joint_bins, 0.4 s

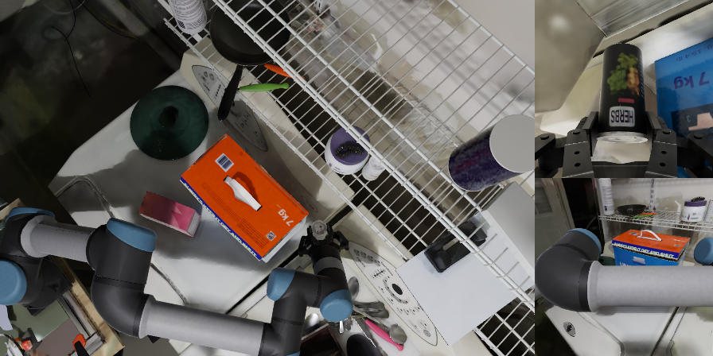R joints -231 -33 35 -78 -48 65, 738 -435 105, 41 56 -72, -84 54 -6, 40. Camera 523 -465 1448, 15 17 -97, 77 -64 0

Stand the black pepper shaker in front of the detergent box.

128 128 128 128 128 128 0
